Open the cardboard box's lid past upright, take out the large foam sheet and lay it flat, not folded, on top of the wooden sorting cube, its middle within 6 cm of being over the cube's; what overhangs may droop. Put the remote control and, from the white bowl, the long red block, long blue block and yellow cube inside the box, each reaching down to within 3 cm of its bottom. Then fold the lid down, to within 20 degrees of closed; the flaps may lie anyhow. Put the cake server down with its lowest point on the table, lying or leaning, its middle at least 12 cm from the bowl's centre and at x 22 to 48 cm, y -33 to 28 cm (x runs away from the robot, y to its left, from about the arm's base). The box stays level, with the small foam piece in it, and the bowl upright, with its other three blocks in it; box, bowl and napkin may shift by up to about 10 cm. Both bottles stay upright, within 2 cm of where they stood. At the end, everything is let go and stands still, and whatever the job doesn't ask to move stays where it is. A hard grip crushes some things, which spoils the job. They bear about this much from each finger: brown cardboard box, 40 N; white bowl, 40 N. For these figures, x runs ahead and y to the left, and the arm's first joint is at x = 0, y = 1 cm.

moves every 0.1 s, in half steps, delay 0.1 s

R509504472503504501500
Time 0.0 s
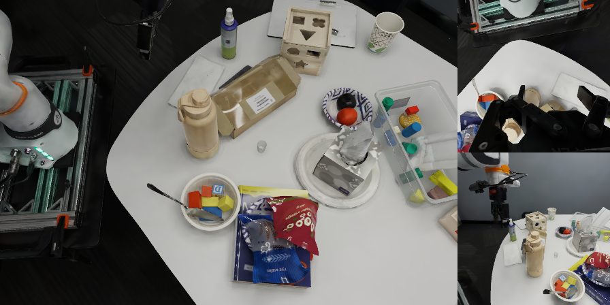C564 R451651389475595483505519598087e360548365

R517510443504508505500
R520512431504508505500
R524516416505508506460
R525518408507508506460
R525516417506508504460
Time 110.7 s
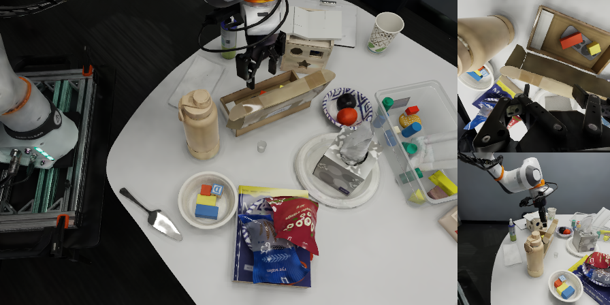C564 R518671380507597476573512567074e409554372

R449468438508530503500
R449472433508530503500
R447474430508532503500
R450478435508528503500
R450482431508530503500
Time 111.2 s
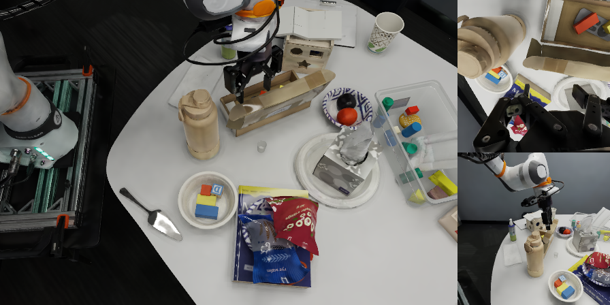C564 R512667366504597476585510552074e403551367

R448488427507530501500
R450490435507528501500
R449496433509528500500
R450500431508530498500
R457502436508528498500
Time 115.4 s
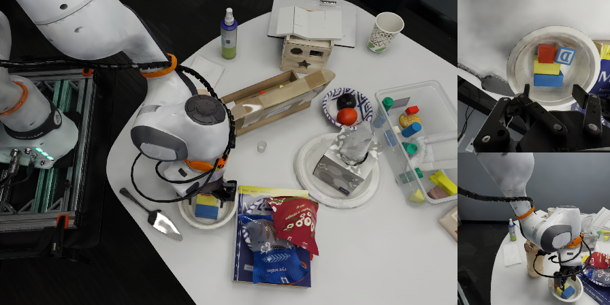C564 R484707313495598483600503492074e417558358

R499494503
R499496503
R497500504
R497500504
hold
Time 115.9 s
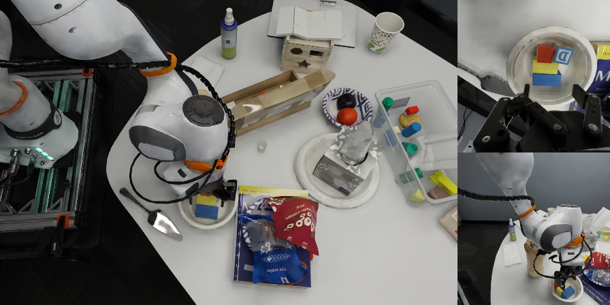C564 R485706313496599485600503492074e415557357

hold
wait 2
R507510497501504506500
R516520492502506508500
R517528490502504508500
R517538483499502507500
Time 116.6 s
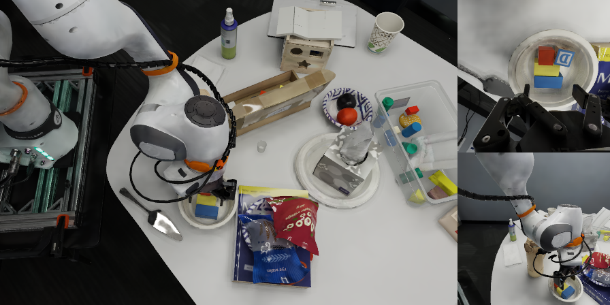C564 R485707314495599486599504491074e416557357

R511546481498500505500
R509550482
R512550483
R514548482
R517540483
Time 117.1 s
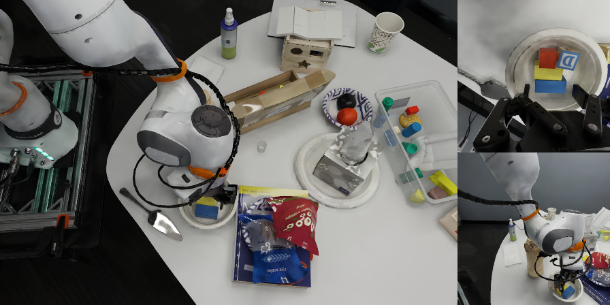C564 R484712314492599488599507490074e421560357

R517538483
R517534483
R517534483
R517528483
R517524485
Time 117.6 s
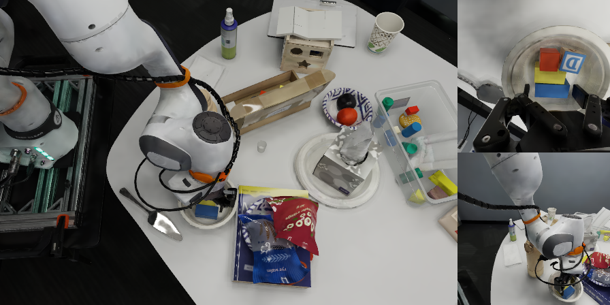C564 R484716313491599487599507490074e424563356

R516518488
R516516488
R513516490
R509516491
R502514495
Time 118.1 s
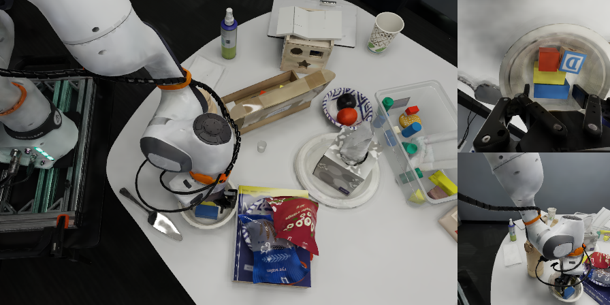C564 R484717313492599487599507490074e425563356

R498512496
R499510498
R499510498
R499510498497500499463
R499512498497500499463
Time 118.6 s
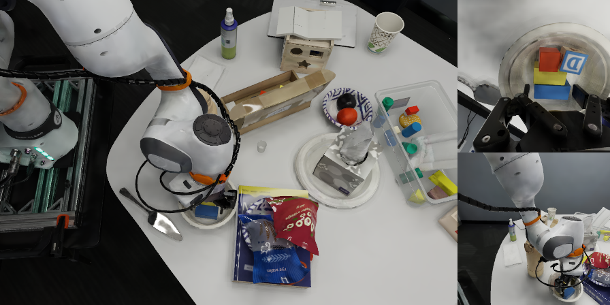C564 R484718312492599487599507490072e425564356

R499510498497500499466
R499510498497500499475
R499510498497500499478
R499510498497500499478
R499510498497500499478
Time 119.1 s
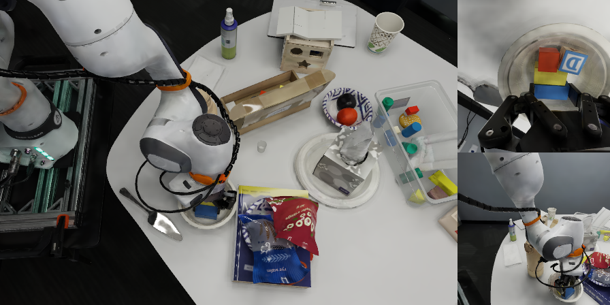C564 R484718312492599487599507490059e425564356

R499510498
R499510498
R499510498
R499510498
R499510498
R498510496
R499510498
R499510498
R494488501
R491466504
R493428508
R494390511
R498358525
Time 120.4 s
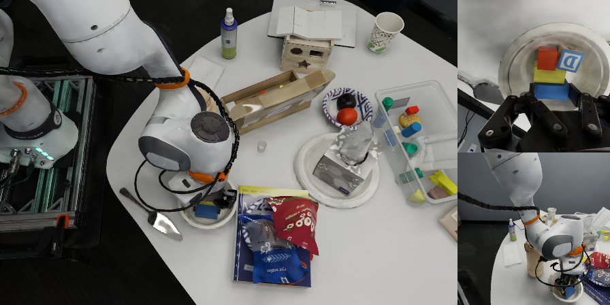C564 R485715312493599486599506491058e422562357

R500340538
R506340559
R511346575
R517362583499492503490
R521378583495482504490
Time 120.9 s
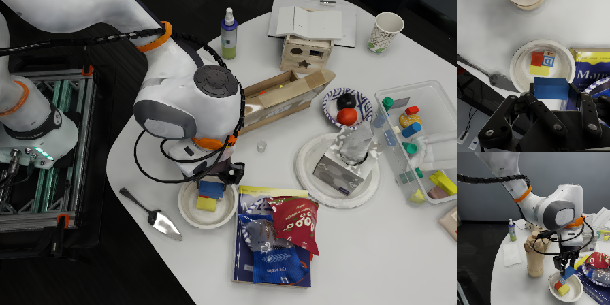C564 R489690321494599487600505492058e405552357

R527394585494472505490
R527406587492464506490
R528422582492462506490
R526432574492462506490
R521444559492468506490
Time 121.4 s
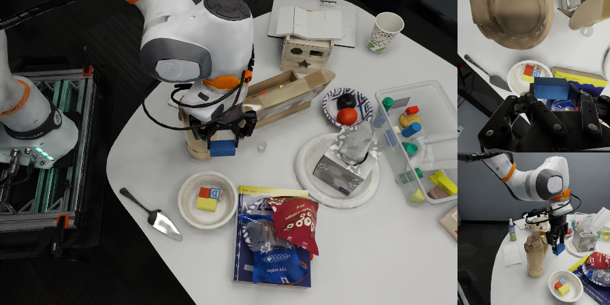C564 R495673340496599485599505512058e394549358

R520452557492468506490
R522456560492466506490
R522460556492468506490
R523466562492468506490
R525472568490468507490
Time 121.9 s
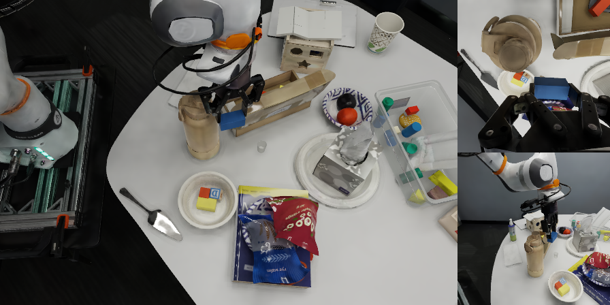C564 R500667354499599483594507533058e394548361

R525478563490470507490
R527492567490468507490
R530502568490468507490
R529508562490470507490
R531518565489470505490
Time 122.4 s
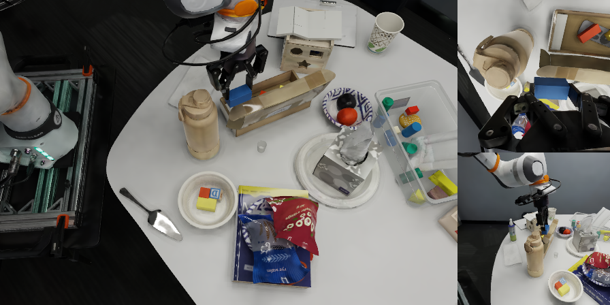C564 R504665369501598482585508551058e396549364

R531526567491468504490
R532530563491468504490
R531542561492468502490
R533552560492466502490
R531552552492468502490
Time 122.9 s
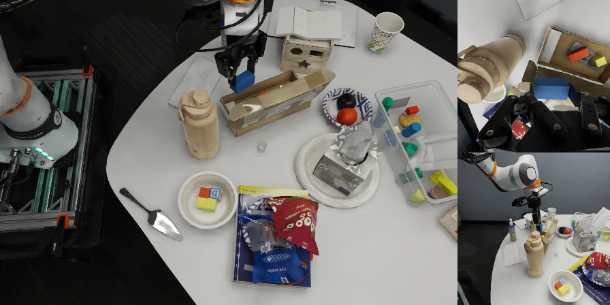C564 R506671383502598480573512567058e402551369

R528562546492468502490
R529570542491466500490
R525566535493468499490
R524574527491466500490
R521580521491464500490
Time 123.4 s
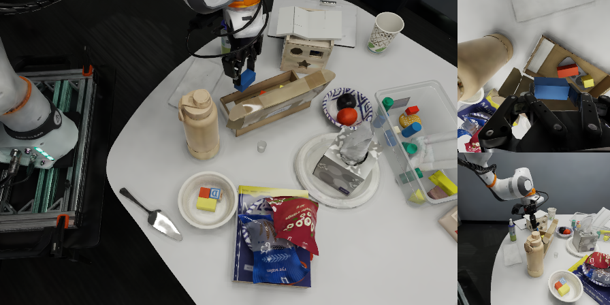C564 R508684393505598480558513580058e410555375

R520574515493468499490
R518582505494468501490
R518586496494466501490
R516574492494470501490
R516566486495480498490
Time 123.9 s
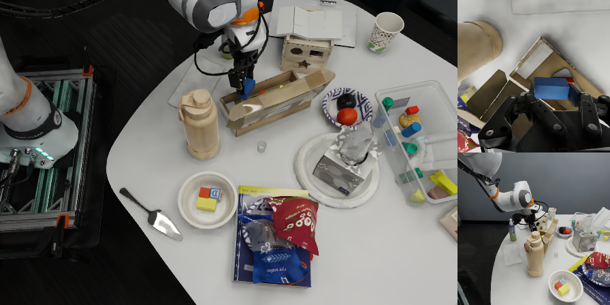C564 R510699396508598480541515590058e417561380

R515556484495488498490
R516552482495494498490
R516548482495496498490
R517538485e530524499
R520532486e528522498
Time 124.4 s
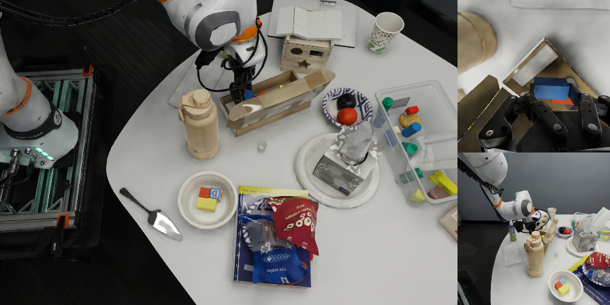C564 R510710394509597479536516592058e423565382

R521528488
R520524491
R519524493
R518518496
R516512497
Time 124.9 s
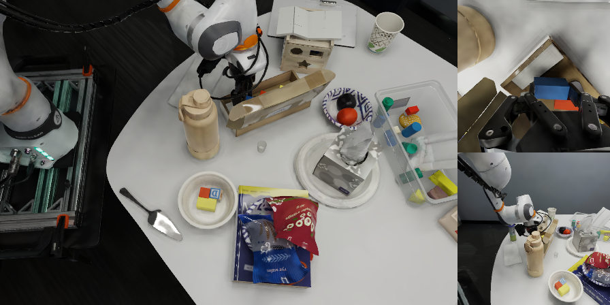C564 R511715393509597479535517592058e427568382

R516506497
R514502498
R514500496
R509502496
R504502494
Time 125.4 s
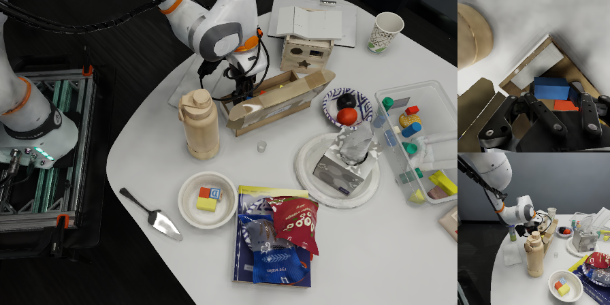C564 R512715393509597478535517592058e427569382

R496502495
R492502497
R492502497500500500514
R492504497500500500509
R492502497500500500509
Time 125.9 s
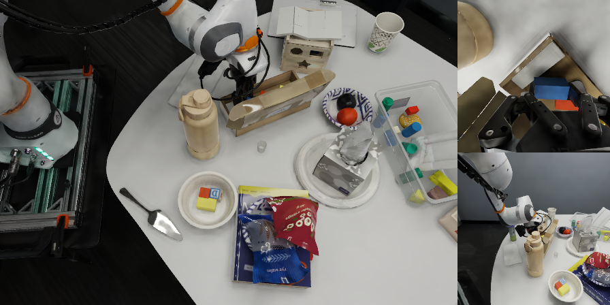C564 R512716392510597478535518592062e428569382

R492502497
R492502497
R492502497
R494502496
R495500498
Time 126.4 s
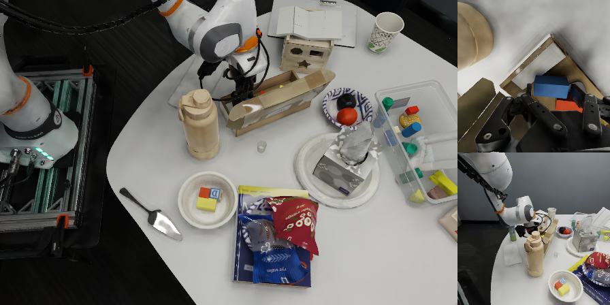C564 R511716392510597478535518592067e428569382

hold
hold
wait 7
R493476503
R485454505
R481418511503502501500
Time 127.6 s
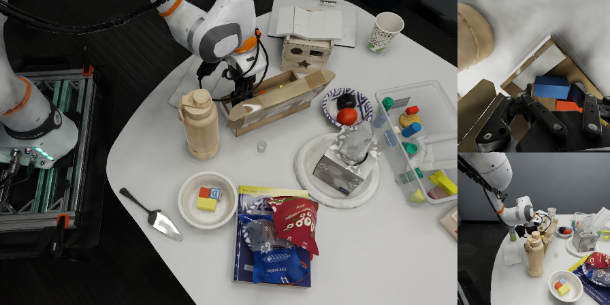C564 R511715392510597478535517592067e427568382

R476386516
R478370504509516509460
R478366495518530516460
R484374476525538519460
R496384462528538522465
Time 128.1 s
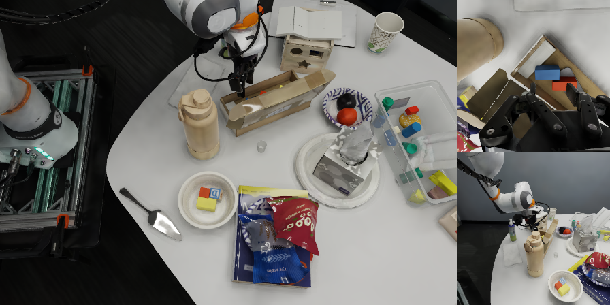C564 R510695394507598482544513589051e417559376

R512398455530538521474
R524408453533538522483
R540430454532536520492
R550446456530534521500
R547466469526526517500
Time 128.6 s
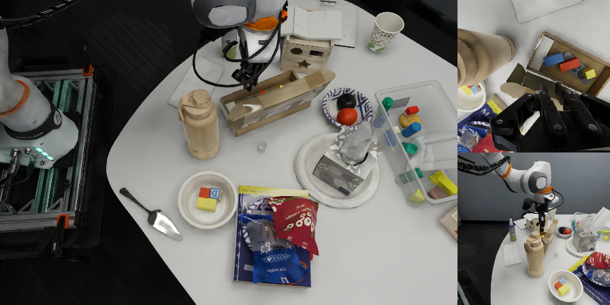C564 R513676382495600499567504574020e411555368

R562488471524524518500
R573506472526526517500
R578514477524524518500
R586530475526524517500
R589542478527524516500
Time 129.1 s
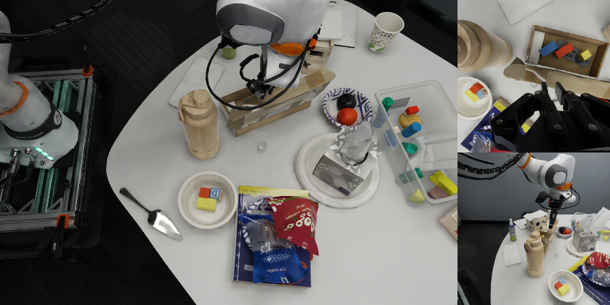C564 R522671372489598514580501560020e418559364

R585546484525522515500
R578564497525522515500
R569580510526524514500
R553568519521518512500
R534568530515510508500
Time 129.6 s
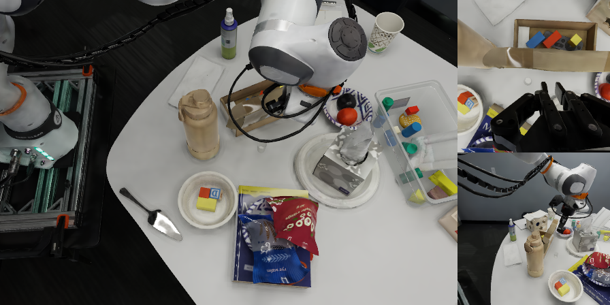C564 R532680366486595528589500545020e431568361

R519564540510504506500
R498538552508502503500
R483518557
R478502566504502498500
R472494577
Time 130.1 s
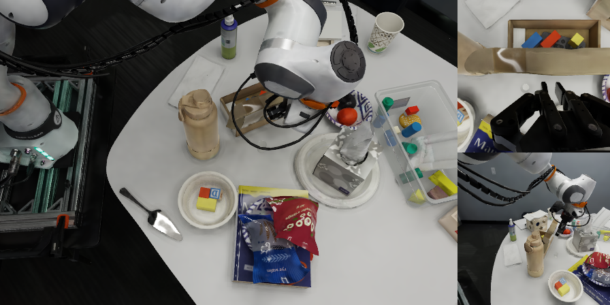C564 R532688370484594531590501543020e435573361

R471494584
R470498587501502497500
R471508584498502496500
R470516582496502495500
R471524580490502494500
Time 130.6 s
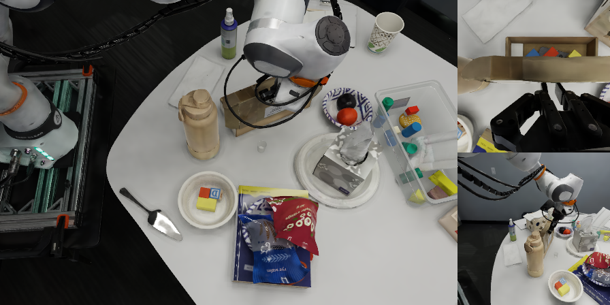C564 R529688382485594530590501543020e432569366

R470530576485502492500
R471538569481500491500
R470544563478500491500
R473550555478500491500
R476556547478500491500
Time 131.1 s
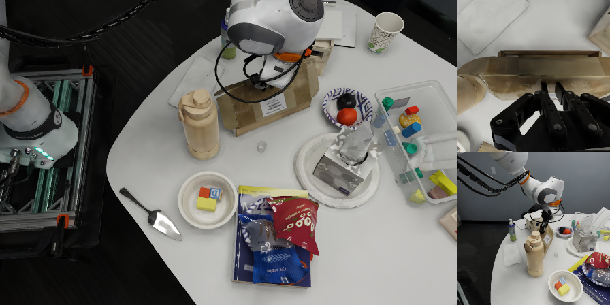C564 R525694395491598520590500543020e429568372

R479558536481500491500
R485560529483502492500
R491560519487502495500
R495560513489502496500
R499556507495500498500
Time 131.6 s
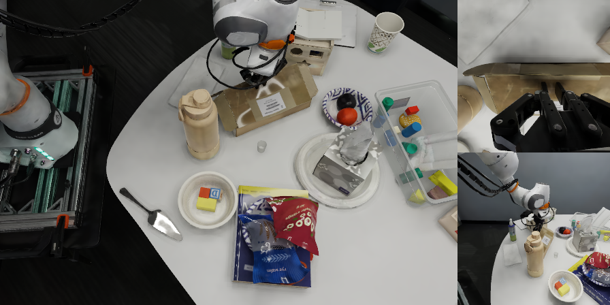C564 R521703402495599510591500542020e428568378

R503554505
R504542503
R504530505
R493490503497500499540
R480456500497500499540
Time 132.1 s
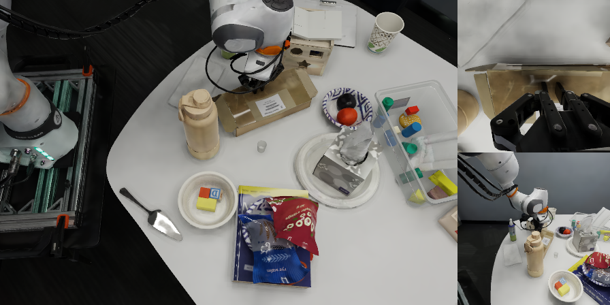C564 R520708402496600509591500542021e430570379

R479414499498500501540
R478380499498500501540
R483358501499500503540
R488352503500500504539
R486396504498500505530
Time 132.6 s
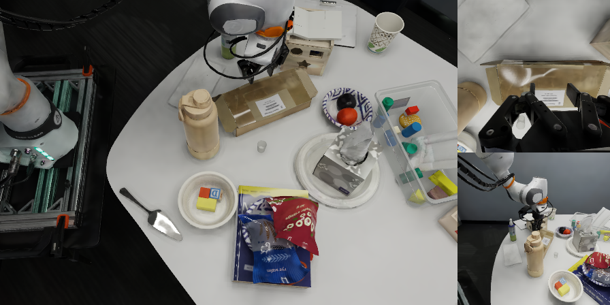C564 R520691402498600508591498542061e423564377

R488444503498500505521
R491486504498500505513
R492508506498500505500
R492514506498500505500
R494512505498500505500
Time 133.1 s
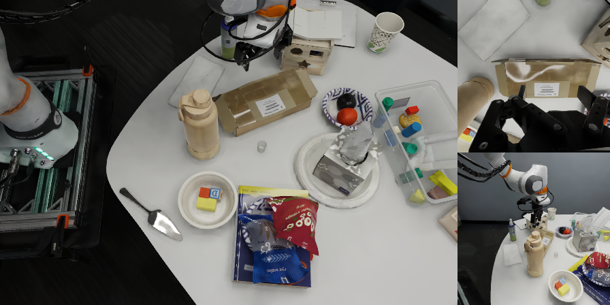C564 R519680402498600509591498542087e417559375

R496510506
R500506504
R504502505
R506498504
R508498503
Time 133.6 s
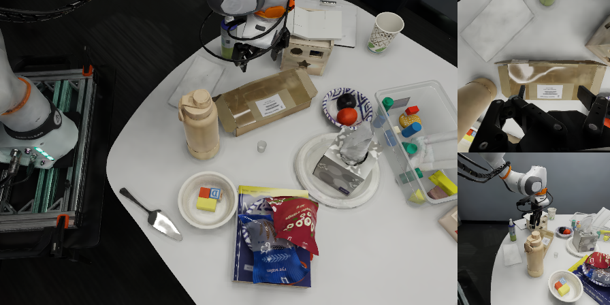C564 R518682402496600507591500542087e417559376

R506498504
R504500503
hold
hold
hold
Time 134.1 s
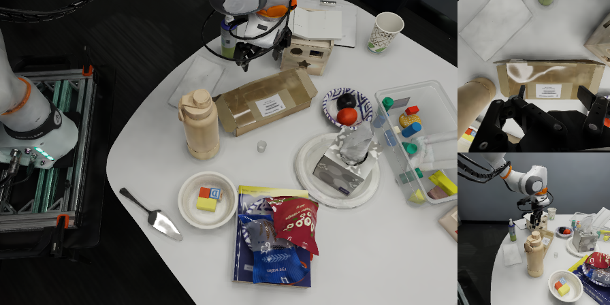C564 R519681402496600508591500542087e418560376

hold
hold
hold
hold
hold
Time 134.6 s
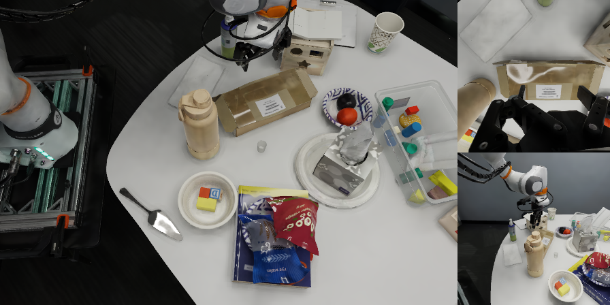C564 R519682403496600508591500542087e418560376

hold
hold
hold
hold
hold
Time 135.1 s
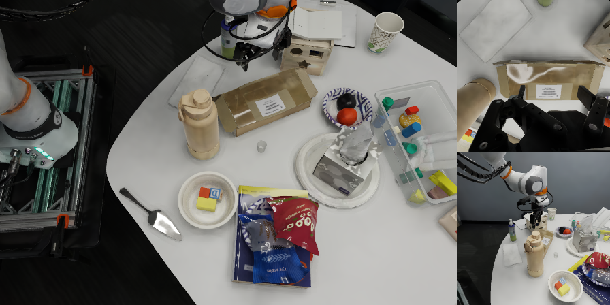C564 R519682403496600508591500542087e418560376

hold
hold
hold
hold
hold
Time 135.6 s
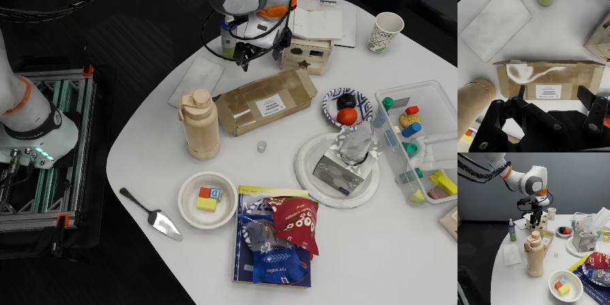C564 R519682403496600508591500542087e418560376

done
